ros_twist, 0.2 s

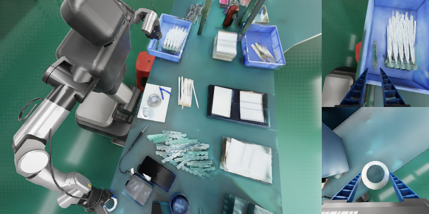R 178 -659 39, 37 -22 -90, -50 -87 0, 77. L 77 491 135, -6 47 -88, 99 13 1, 32. Camera 404 -400 1038, -11 36 -93, 95 30 0

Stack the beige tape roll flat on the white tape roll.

right_twist: {linear: {x: -0.016, y: 0.058, z: 0.017}, angular: {x: -0.05, y: -0.09, z: 0.23}}
right_gripper: {position: 0.035}
left_twist: {linear: {x: 0.000, y: 0.000, z: 0.000}, angular: {x: 0.00, y: 0.00, z: 0.00}}
left_gripper: {position: 0.033}
